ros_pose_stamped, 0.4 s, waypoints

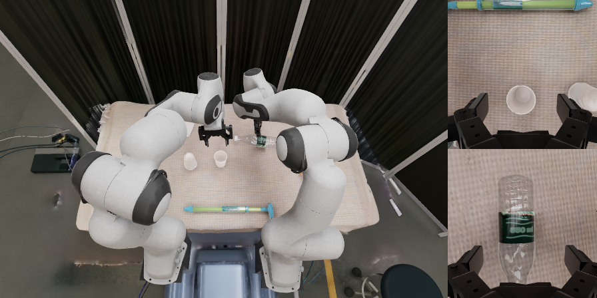R 551 -147 135, -19 -21 -96, -98 9 17, 85. L 387 50 250, -22 -9 -97, -8 99 -7, 72. Camera -163 -2 1200, 48 2 -87, 6 -100 1
right_pose: {position: {x: 0.5507, y: -0.1468, z: 0.1354}, orientation: {x: 0.673, y: -0.726, z: 0.012, w: 0.140}}
right_gripper: {position: 0.0850}
left_pose: {position: {x: 0.3874, y: 0.0500, z: 0.2502}, orientation: {x: 0.035, y: -0.992, z: 0.041, w: 0.115}}
left_gripper: {position: 0.0717}

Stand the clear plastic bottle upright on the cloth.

right_pose: {position: {x: 0.5575, y: -0.1461, z: 0.1297}, orientation: {x: 0.668, y: -0.730, z: 0.022, w: 0.144}}
left_pose: {position: {x: 0.3870, y: 0.0483, z: 0.2499}, orientation: {x: 0.038, y: -0.992, z: 0.037, w: 0.112}}
